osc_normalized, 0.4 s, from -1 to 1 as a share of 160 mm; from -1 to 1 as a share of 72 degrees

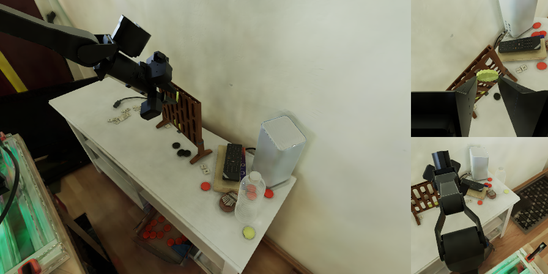R 482 -144 270, 69 -21 -69, -63 -64 -44, 29. Camera 188 -573 586, 51 52 -69, 71 -71 0

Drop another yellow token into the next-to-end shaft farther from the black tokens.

[0.226, 0.562, 0.001, -0.255, 0.012, 0.302, 0.41]
